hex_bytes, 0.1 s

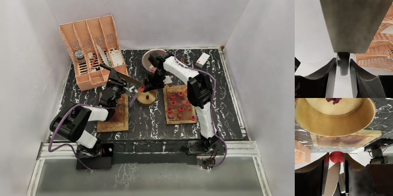R -16 850 528, -35 92 -18, 30 -8 -95, 26. L -192 746 575, 16 -5 99, -30 95 10, 22. Camera 971, -1 88 48, 100 1 0

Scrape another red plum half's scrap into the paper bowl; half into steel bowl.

82D7F180B817849804BC67F8803806800800800FFF
